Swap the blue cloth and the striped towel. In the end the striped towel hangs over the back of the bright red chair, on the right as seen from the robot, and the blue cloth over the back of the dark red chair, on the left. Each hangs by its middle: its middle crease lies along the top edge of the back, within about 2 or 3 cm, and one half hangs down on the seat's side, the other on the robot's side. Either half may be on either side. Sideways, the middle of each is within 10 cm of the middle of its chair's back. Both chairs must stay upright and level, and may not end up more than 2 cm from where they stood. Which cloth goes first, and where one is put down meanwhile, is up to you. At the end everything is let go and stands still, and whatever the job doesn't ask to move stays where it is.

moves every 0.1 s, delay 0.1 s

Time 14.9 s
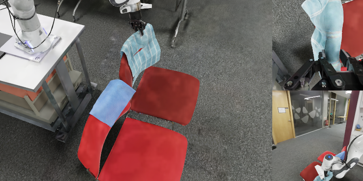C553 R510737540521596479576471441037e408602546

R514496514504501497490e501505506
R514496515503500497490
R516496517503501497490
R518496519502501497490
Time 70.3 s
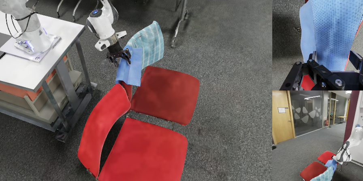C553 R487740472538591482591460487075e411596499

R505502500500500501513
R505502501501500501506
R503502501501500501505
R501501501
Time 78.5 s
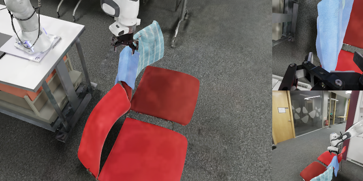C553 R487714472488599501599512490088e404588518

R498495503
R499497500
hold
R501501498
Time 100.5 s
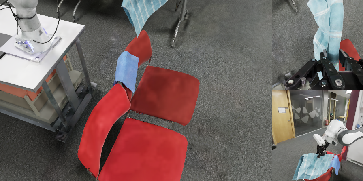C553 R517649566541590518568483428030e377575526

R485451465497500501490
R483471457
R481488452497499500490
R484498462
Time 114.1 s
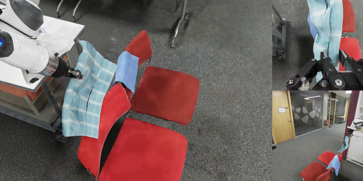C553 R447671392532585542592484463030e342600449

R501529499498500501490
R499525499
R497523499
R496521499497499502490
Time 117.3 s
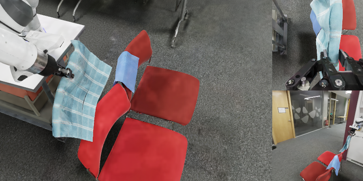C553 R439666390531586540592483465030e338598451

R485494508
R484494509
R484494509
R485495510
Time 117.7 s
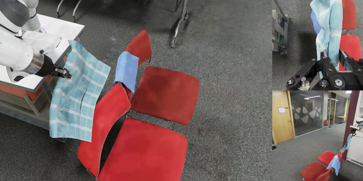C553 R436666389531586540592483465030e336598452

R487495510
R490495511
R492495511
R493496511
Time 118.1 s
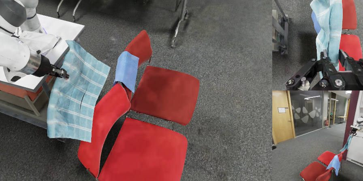C553 R435665389531586540592483465030e335598452

R493496511
R493496509
R495497505
R497499503
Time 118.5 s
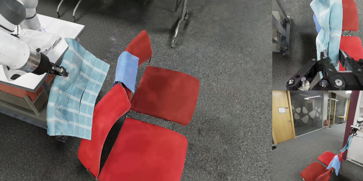C553 R433664391530586541593484466030e335596453

hold
hold
hold
hold
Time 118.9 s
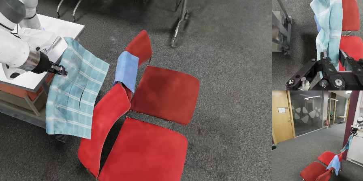C553 R433664392529586541593485466030e335595454

R501500498
R501500498
R501500498
R501500498
R501500498
R501500498
R502500498
R502500498
R502500498
R502500498
R502500498
R502500499
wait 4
R503502500
R503505500
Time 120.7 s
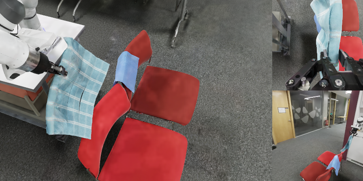C553 R433664392530586542593484466030e335596454

R503506499
R503509499
R504511498
R503511498
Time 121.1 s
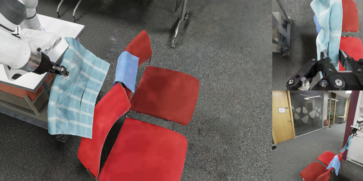C553 R434665392530586542593484466030e335596453

R503512498
R503512498
R502512498
R503512499
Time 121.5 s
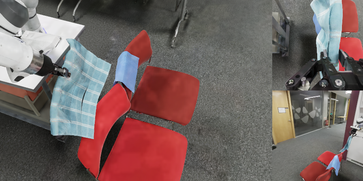C553 R435667392531585543593484466030e336597452

R503512499
R503512499
R503513499
R504513499498501502490
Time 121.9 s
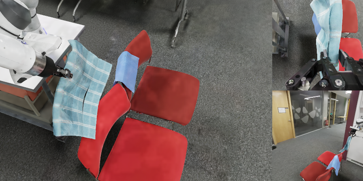C553 R437669392531585543593483466030e336598451

R503512498498501502490
R503513499498501502490
R503513499498501503490
R502513499498501503490
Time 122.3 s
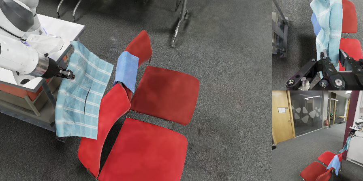C553 R439670392532584543593483466030e337599451

R503513499498501503490
R503514498498501503490
R503513498498502503490
R503513498498502503490
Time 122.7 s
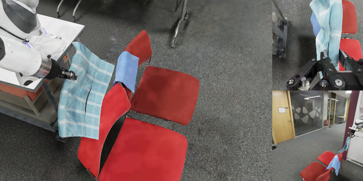C553 R441672392532584544593482467030e338600450

R503513498498502503490
R503512498498502504490
R502513498498502504490
R501514497497502504490
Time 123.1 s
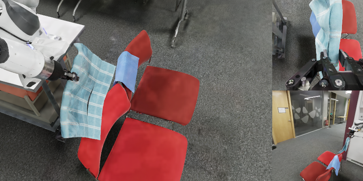C553 R442674393532584544593482467030e339600449

R500514497497502503490
R498515497498502503490
R497516498498502503490
R497515498498502504490
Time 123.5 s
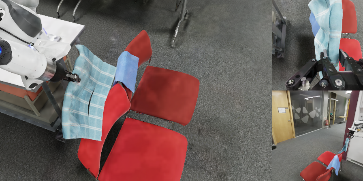C553 R443676392532584543593482467030e339601448

R497516499498502504490
R497516499498502504490
R497515499498502503490
R497513499498502503490
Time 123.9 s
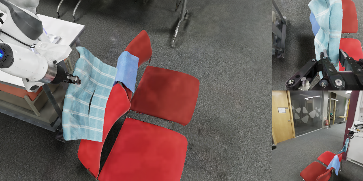C553 R443678392532584544593482467030e339602448

R496510500498502503490
R496508500497501503490
R496508500497501504490
R496507500497501504490
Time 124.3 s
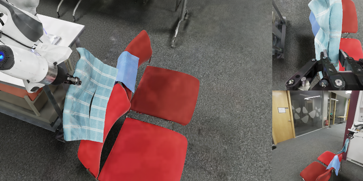C553 R443679392532584544592482466030e339603447

R496507500497501504490
R497505500498502503490
R497503500
R497500500
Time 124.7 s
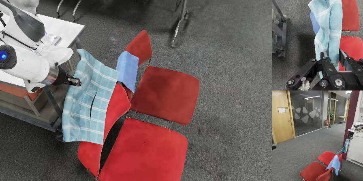C553 R443681392531585542593484466030e339603447

R497499500
R497498500
R497498501
R498498501
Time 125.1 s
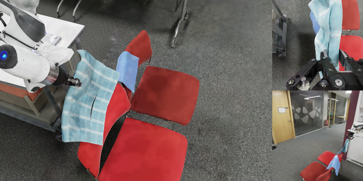C553 R443681392530586541592484465030e339602447

hold
hold
hold
hold
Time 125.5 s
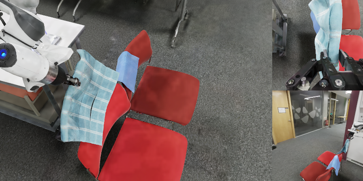C553 R442681392530586541593485465030e339602448

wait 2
R501503500
R500506500
R500508500
R500510499
R500512499
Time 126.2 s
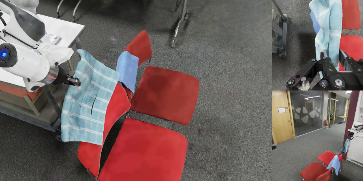C553 R442682392530586541592484465030e338602448

R500512498
R502512498
R504512498
R506512498
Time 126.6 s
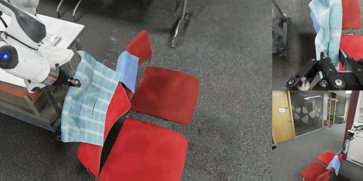C553 R442684393530586541592485465030e338602448

R508512497
R509513497
R510513497
R511513497
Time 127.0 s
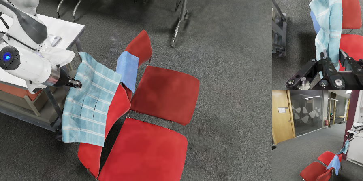C553 R443686393530586541592485465030e339602448

R511513497
R511512497
R510513496
R509514496
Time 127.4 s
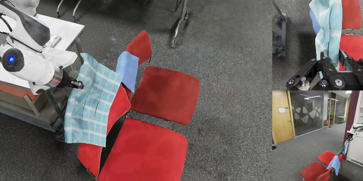C553 R444688393530586541592484465030e339603447

R508514496
R507515496
R506515496
R506515496
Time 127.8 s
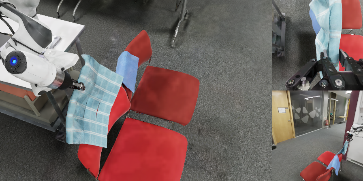C553 R445690393530586541592484465030e340604446

R506515497
R506516497
R506515497
R506516497
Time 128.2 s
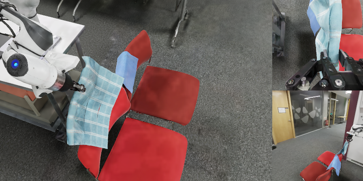C553 R445692393530586541592484465030e340605445

R506516498
R506516498
R505513498
R505510498
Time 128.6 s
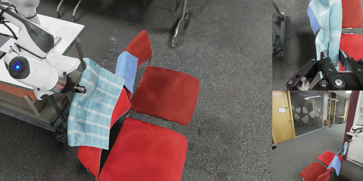C553 R446695393530586541592484465030e340606444

R505508497
R505507497
R505507497
R505506497
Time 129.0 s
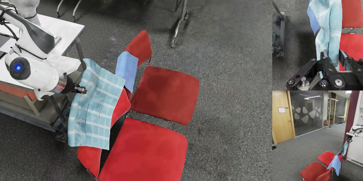C553 R446696393530586541592484465030e340607444

R504504497
R503501496
R501499497
R500498498
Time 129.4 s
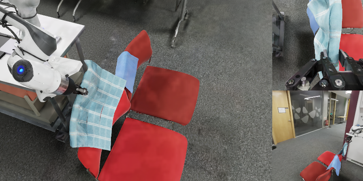C553 R447698392530586541592484465030e341608443

R499498500
R499499501
R499499502
R499499502
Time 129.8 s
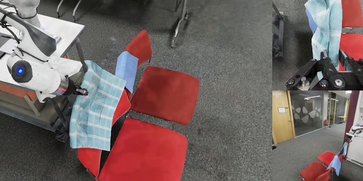C553 R447698392531586541592484465030e341609443

R498499502
R498499502
R498499502
R498499502
R499499501
hold
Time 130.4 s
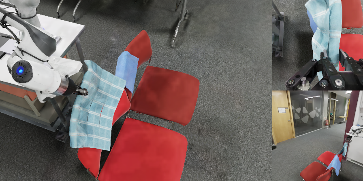C553 R447698392530586541592484465030e341609443

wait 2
R500502500
R501505500
R501506500
R502509500
R502512500
R502512500
R503513499
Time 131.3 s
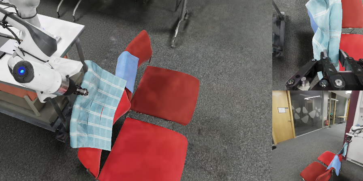C553 R447699393529586541593485466029e342609443

R504514498
R504513498
R505514497
R506514496
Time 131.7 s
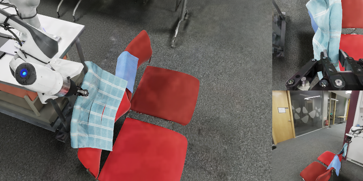C553 R447701393528586542593486466029e342610442

R507513496
R507514495
R508514495
R508513495
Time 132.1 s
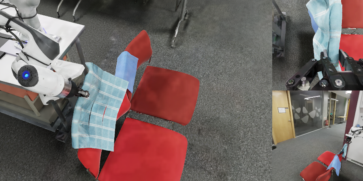C553 R447703394528586543593486466029e343611441

R508514495
R508514495
R508513495
R507511495
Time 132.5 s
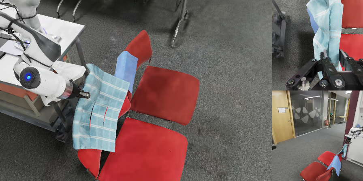C553 R448706394528586543593486466029e343612441

R507508494
R506506494
R506506494
R506506495
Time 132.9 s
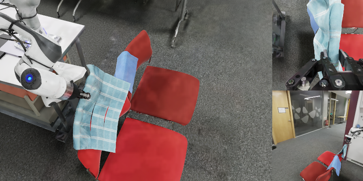C553 R448707394528586543593486466029e343612440

R506505496
R505504497
R503502498
R502500499
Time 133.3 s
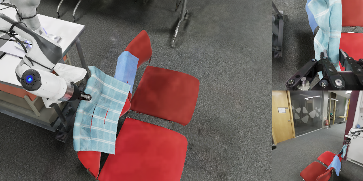C553 R449708393530586541592485465029e343613440

hold
hold
hold
R501502501498499500490
R500505502497500500490
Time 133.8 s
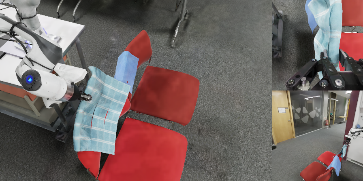C553 R449708392530586541592485465029e344613440

R500506503496500500490
R499508505496500500490
R498509506495500501490
R497509506495500501490
